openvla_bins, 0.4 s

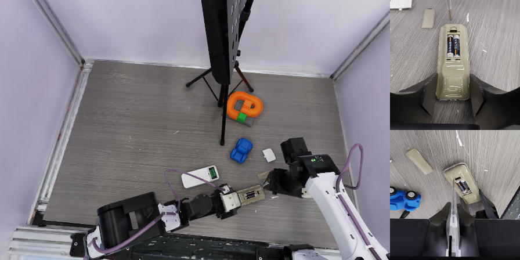R 241 185 785, -1 43 91, -19 89 -42, 10. L 146 246 847, 92 -13 36, 28 88 -38, 49. Camera 892, 1 -40 -92

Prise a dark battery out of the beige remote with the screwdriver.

125 135 132 128 128 128 0 128 128 128 128 128 128 23
